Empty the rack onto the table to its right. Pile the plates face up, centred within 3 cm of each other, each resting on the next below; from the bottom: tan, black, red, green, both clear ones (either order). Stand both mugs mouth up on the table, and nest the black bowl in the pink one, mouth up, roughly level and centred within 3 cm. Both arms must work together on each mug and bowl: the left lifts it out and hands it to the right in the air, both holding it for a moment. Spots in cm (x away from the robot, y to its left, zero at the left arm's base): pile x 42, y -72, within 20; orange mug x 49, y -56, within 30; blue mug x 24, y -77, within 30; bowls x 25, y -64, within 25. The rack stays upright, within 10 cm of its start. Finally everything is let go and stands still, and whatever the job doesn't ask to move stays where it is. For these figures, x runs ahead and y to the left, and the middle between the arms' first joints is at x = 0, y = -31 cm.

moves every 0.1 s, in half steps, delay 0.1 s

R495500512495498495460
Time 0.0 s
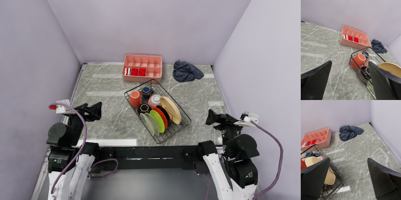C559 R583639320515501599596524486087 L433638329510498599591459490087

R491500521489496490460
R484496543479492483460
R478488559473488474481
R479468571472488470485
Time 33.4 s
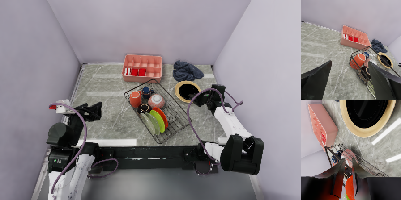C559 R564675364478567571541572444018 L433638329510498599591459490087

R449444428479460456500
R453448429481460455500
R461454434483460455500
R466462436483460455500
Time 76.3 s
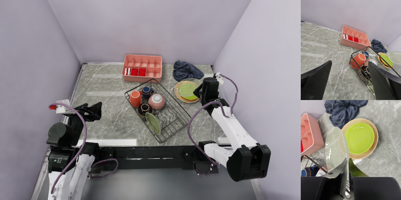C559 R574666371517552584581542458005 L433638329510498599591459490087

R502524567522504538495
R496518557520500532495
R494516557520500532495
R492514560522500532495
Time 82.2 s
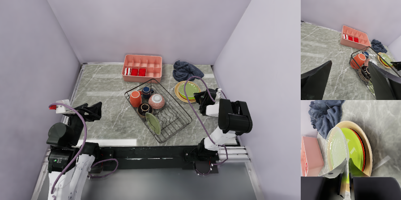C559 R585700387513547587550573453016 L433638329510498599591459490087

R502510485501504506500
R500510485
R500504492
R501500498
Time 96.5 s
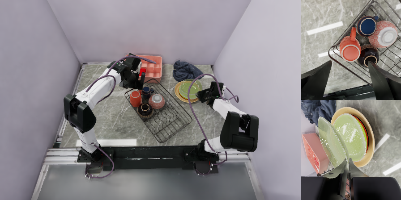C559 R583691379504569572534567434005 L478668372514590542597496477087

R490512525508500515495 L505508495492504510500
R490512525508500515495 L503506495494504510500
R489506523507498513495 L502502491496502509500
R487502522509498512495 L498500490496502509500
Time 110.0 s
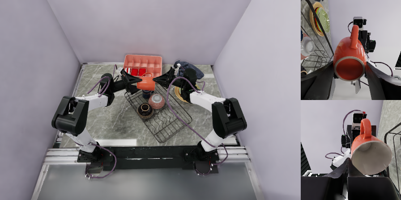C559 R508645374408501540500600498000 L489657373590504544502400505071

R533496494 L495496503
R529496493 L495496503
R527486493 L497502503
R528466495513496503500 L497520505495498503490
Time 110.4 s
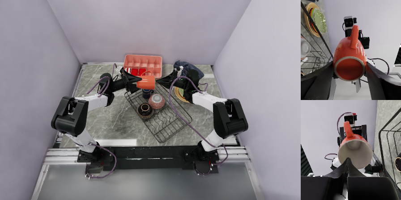C559 R512650374409506540502599490000 L489652372590498543499400498071

R530458497517496504500 L498532509489498505490
R530456495517496504500 L498532509487498505490
R523454492517496504500 L498532509487498505490
R518454491519494503500 L500530508489498505490
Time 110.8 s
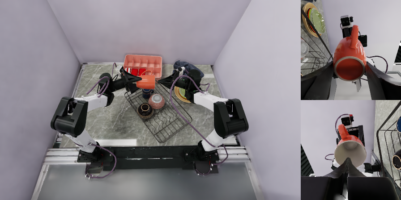C559 R515650374409506541502599489000 L489653372590499543499400499071

R512452491519494503500 L498526509491498504490
R512452491519496503500 L498520509495498503490
R513452493519496503540 L500514506
R513450493519496503540 L499506504
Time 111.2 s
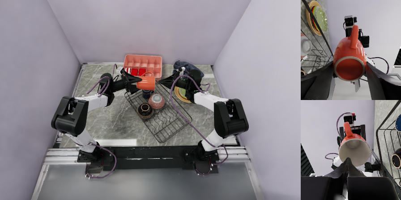C559 R515651374408507540502599489006 L489656372590503543501400505071

R511452493519498503540 L499498504
R505454495519498503514 L499496502
R501462496516498504511 L499496502
R498476500511498503505 L499496502
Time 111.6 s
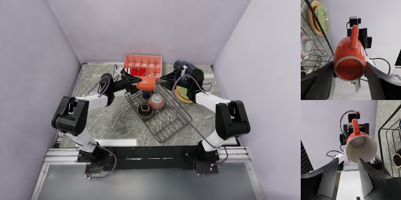C559 R516646373408503539501600495050 L489656373590503543501400504071

R499486504507500502500 L500496500
R500492506 L500496500
R500498506 L500496500
R501502506 L500496500
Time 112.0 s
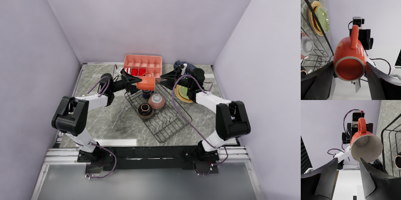C559 R516644373408501538500600499051 L489656373590503543501400504071

R501504504 L500496500
R501506504 L500496500
R499506504 L500496500
R499506504 L500496500
R499506504
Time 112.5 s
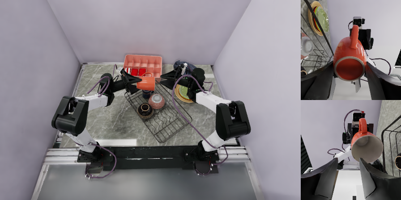C559 R516644373408501538500600499051 L489656373590502543501400504071

R499506502
R499506502
R500506502
R500506502
R500506502
R500504500
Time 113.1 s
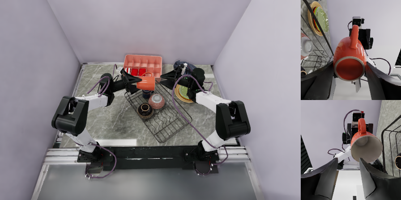C559 R516644373408501538500600499051 L489656373590502543501400503071

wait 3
R484504500
R469506499
R457508500498498500500
R450506498
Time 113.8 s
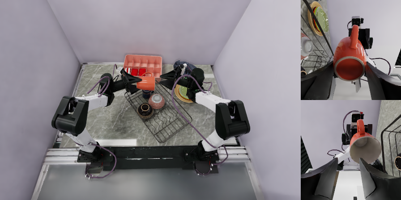C559 R514645373408502539500600497051 L489656373590502543501400503071

R459500500
R467494500
R471492501
R471492499
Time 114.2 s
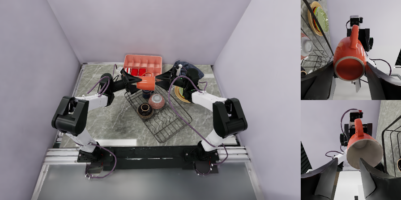C559 R509646373407502538501600496051 L489656373590502543501400503071

R475496498
R477496498
R477496499
R475494498
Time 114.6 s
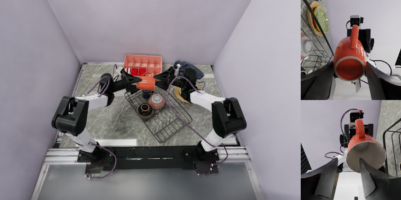C559 R506646373408502538501600496051 L489656373590502543501400503071

R475494498
R481496499
R487496499
R489498499
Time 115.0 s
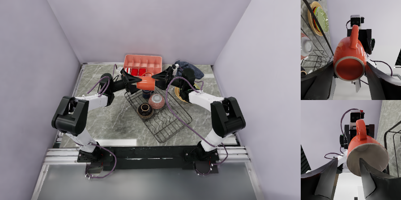C559 R504646373408502538501600497051 L489656373590502543501400503071

R491496498
R491496496
R491496496
R491496496502500501460
R493498498502500501460
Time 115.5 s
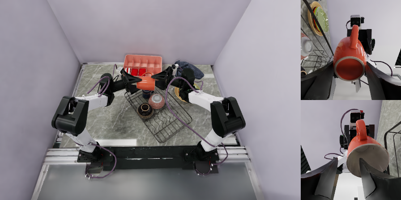C559 R504646373407502538501600497041 L489656373590502543501400503071

R498498500502500501460
R500498502502500501487
R502496500502500501493
R502498500498500500494
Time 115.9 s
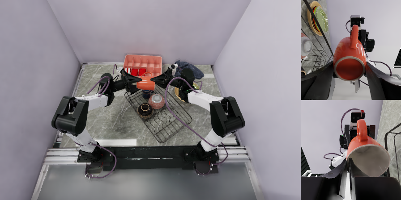C559 R503646373408501538500600498006 L489656373590502543500400504071

R502498500498500500494
R502498500498500500494
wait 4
L500500500502500500516
L500500500502500500516
L500500500502500500515
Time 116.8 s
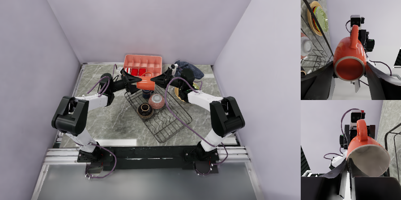C559 R503646373408502539500600496005 L489655373590501543500400502084

R501496498502500501495 L500506500
R499494496504498501495 L500508500
R499494496504498501495 L500508500
R499494496 L500508500
R501496496 L500508500
R501494496 L500508500
R499496496 L477506499
R499496496 L452506498
R522494499506500499495 L436516501496498509500
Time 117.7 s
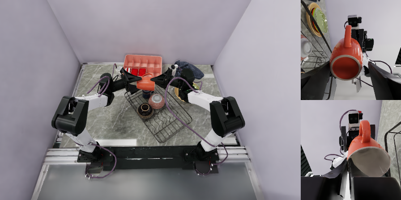C559 R503646373408502538500600495005 L486655374590500544500400501086

R544496503 L436528499497498519500
R562488526507508488495 L475540492498498533500
R575482543511516479495 L510548489498500542500
R560478541511514477495 L523542492498500540500
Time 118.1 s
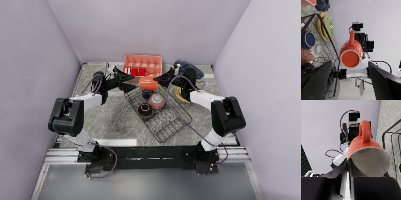C559 R510648377409505541503600495005 L478657376587508548510400499086

R556460544516514473495 L528548497496496542500
R556456544517514469495 L527554500495494545500
R553464538515512469495 L522550499494492543500
R565472539512516464495 L520546499495492545500
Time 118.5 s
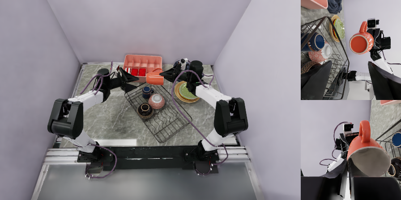C559 R519644385413513547515599500005 L483662378583522551527404497086

R571480538511516460495 L518546498496492549500
R565486531507516463495 L514542497497492544500
R574490533507516461495 L513540495495492547500
R580500532504514460495 L511544493493492547500
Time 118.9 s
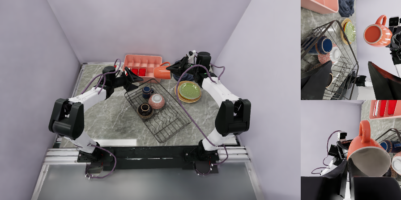C559 R528640391420523555530595503005 L486665380576536554545411497086

R575506527503512462495 L507540494493494545500
R583514527501512461495 L504540493493494547500
R586530522496510458495 L500546494489494548500
R583534518492508459495 L500550492487494547500
